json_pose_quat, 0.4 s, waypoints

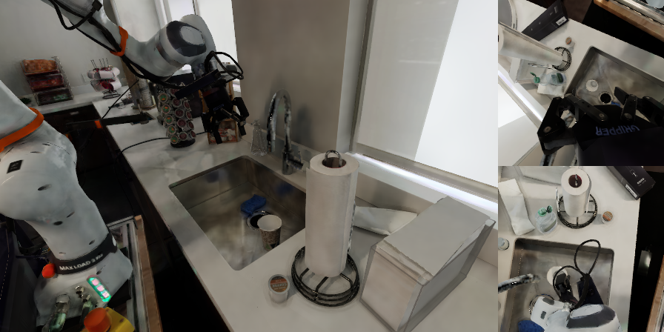R 422 73 283, 6 -44 -90, -60 70 -38, 88. Camera 197 -554 564, 35 80 -49, 89 -44 -9
{"arm": {"position": [0.422, 0.073, 0.283], "rotation": [0.045, 0.313, -0.922, 0.223], "gripper": 0.088}}

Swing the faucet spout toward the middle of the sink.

{"arm": {"position": [0.476, 0.115, 0.273], "rotation": [0.126, 0.514, -0.790, 0.309]}}
